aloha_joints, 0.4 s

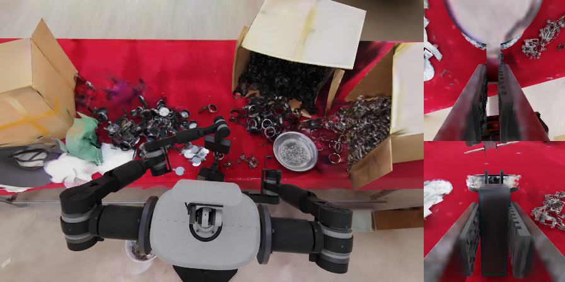R joints -60 105 -1 -75 -32 101 99, 418 -21 39, 87 -19 -45, -23 -97 -2, 19. L joints -135 -111 161 -54 -49 94 -55, 457 -26 86, -24 -2 -97, -23 -97 7, 9. Camera -92 -10 1299, 47 1 -88, 7 -100 2
[-2.361, -1.939, 2.811, -0.951, -0.858, 1.646, -0.958, 0.11, -1.051, 1.824, -0.022, -1.308, -0.557, 1.767, 1.724, 0.24]

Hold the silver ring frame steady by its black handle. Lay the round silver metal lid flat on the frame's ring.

[-2.296, -1.961, 2.731, -0.981, -0.744, 1.704, -0.947, 0.00, -1.051, 1.824, -0.022, -1.308, -0.557, 1.767, 1.724, 0.00]
